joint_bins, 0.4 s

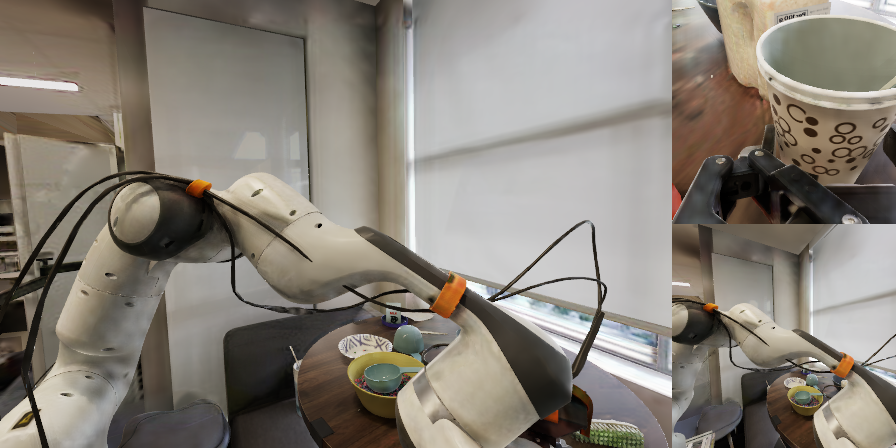R joints -9 23 -34 -114 95 111 53, 637 -274 54, 80 46 -38, 49 -87 0, 80. Camera 165 -553 434, 44 90 -7, 90 -44 -3

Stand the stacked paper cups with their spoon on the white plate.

131 123 125 128 124 129 133 229
